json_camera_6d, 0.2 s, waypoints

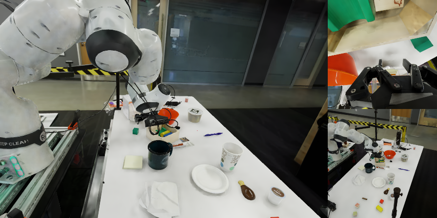R -133 82 1000, -39 51 76, -86 10 -50, 58. Camera 531, 9 -91 -40
{"arm": {"position": [-0.133, 0.082, 1.000], "rotation": [0.335, 0.852, -0.403, -0.858, 0.099, -0.504], "gripper": 0.058}}

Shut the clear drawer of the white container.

{"arm": {"position": [-0.134, 0.057, 1.007], "rotation": [0.364, 0.829, -0.425, -0.862, 0.127, -0.491], "gripper": 0.058}}
